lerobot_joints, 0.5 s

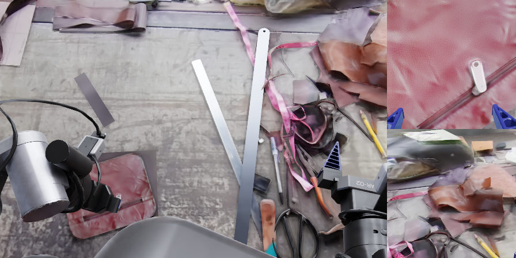R joints 11 -19 6 -135 -10 41 -82, 434 -215 200, 95 15 -29, 16 -99 0, 103. L joints 8 48 -14 -141 40 95 42, 183 243 45, 11 -8 -99, 10 -99 9, 74. Camera 129 1 861, 33 13 -94, 37 -93 0
{"right_j1.pos": 10.8, "right_j2.pos": -19.2, "right_j3.pos": 5.5, "right_j4.pos": -135.3, "right_j5.pos": -10.5, "right_j6.pos": 41.0, "right_j7.pos": -82.3, "right_grip.pos": 100, "left_j1.pos": 8.5, "left_j2.pos": 48.3, "left_j3.pos": -14.2, "left_j4.pos": -140.9, "left_j5.pos": 39.5, "left_j6.pos": 94.9, "left_j7.pos": 42.2, "left_grip.pos": 72}

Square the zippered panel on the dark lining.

{"right_j1.pos": 10.8, "right_j2.pos": -19.2, "right_j3.pos": 5.5, "right_j4.pos": -135.3, "right_j5.pos": -10.5, "right_j6.pos": 41.0, "right_j7.pos": -82.3, "right_grip.pos": 100, "left_j1.pos": 7.1, "left_j2.pos": 44.4, "left_j3.pos": -18.4, "left_j4.pos": -143.1, "left_j5.pos": 36.9, "left_j6.pos": 103.1, "left_j7.pos": 18.4, "left_grip.pos": 72}
